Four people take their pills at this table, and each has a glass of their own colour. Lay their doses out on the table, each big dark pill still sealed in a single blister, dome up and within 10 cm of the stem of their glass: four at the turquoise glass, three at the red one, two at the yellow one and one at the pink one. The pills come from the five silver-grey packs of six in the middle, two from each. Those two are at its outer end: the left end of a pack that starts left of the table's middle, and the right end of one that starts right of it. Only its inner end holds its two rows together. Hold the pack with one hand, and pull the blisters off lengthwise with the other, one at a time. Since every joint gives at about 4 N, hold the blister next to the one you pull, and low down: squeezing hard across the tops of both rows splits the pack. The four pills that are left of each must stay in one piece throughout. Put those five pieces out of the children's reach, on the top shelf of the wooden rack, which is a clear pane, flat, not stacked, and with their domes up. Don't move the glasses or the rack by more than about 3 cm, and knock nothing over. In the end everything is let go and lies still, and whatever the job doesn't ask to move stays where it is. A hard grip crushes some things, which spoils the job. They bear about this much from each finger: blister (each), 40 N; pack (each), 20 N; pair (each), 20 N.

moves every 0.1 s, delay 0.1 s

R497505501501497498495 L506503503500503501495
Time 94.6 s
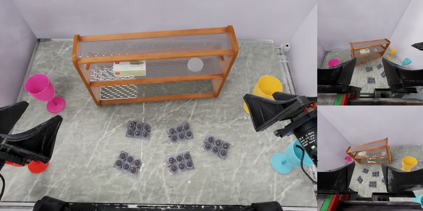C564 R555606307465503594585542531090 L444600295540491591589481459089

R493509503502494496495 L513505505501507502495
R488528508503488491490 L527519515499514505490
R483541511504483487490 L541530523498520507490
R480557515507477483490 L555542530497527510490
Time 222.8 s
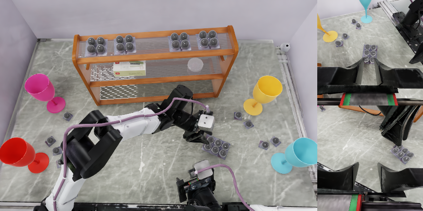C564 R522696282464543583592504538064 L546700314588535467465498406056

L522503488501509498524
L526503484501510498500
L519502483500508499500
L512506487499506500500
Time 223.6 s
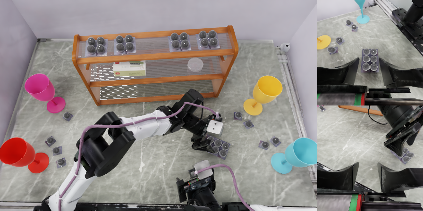C564 R522696282464543583592504538064 L553706311585535461458499409069

L506504496498502500500
L505504495
L505504496498502501500
L504501495
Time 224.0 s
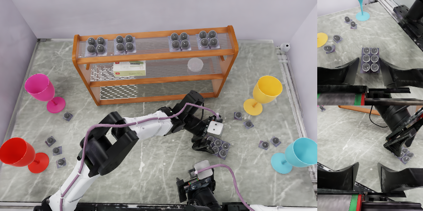C564 R522696282464543583592504538064 L554709311584536460458498409069

L504497495
L503496494
L503496494
L503496494
L503496494
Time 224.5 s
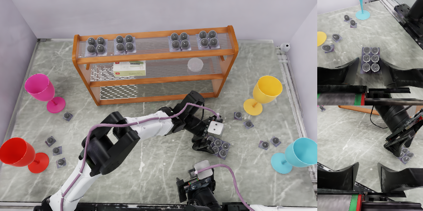C564 R522696282464543583592504538064 L554709311584536460458497409069

L502496494
L501498495
L500498497
L500498500
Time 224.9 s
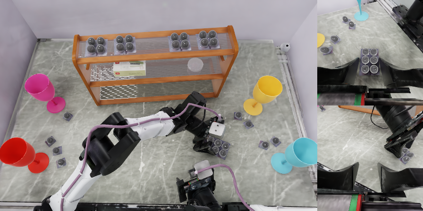C564 R522696282464543583592504538064 L555709310584536458457496410069

L500498501
L500498501
hold
hold
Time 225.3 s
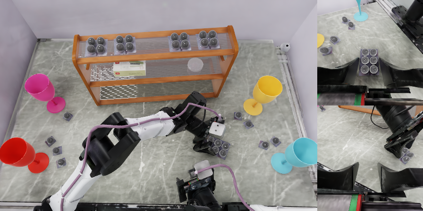C564 R522696282464543583592504538064 L555709310583536458456496410069

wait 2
R499500500500500500495 L500499501501499499495
R500500500500500500495 L500499501501499499495
R500500500500500500490 L500499501501500499490
R500500500500500500490 L499500501500500500490
R500500500500500500490 L499500500500500500490
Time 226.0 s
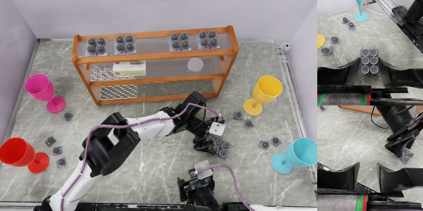C564 R522696282464543583592504538053 L555708310584535458456497410058

R500500500500500500490 L499500500500500500490
R500500500500500500490 L499500500500500500490
R500500500500500500490 L499500500500500500490
R500500500500500500493 L499500500500500500490
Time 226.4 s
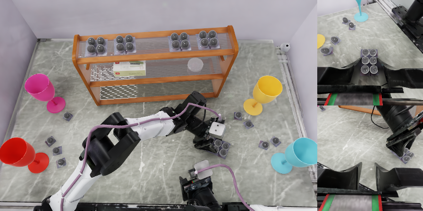C564 R522696282464543583592504538040 L555708310584535458456497410049

L499500500500500500495
L499500500500500500495
L499500500500499500495
L499500500500499500505
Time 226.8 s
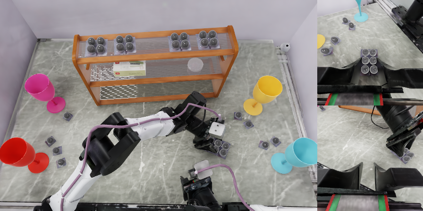C564 R522696282464543583592504538036 L555708310584535458456497410049

hold
R497500501 L497492499500500501500
R495500501500499500500 L495483498
R494500505 L479474498500501500500
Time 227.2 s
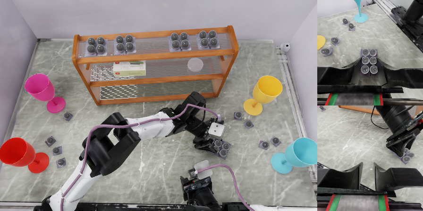C564 R522697282464543583592504538036 L555708309584534457456497410049

R493499509500500500500 L463466499501502499500
R494499516501502500500 L443468500503502498500
R495499521501503500500 L430472505504501496500
R495497524502500500500 L425484504504500496500
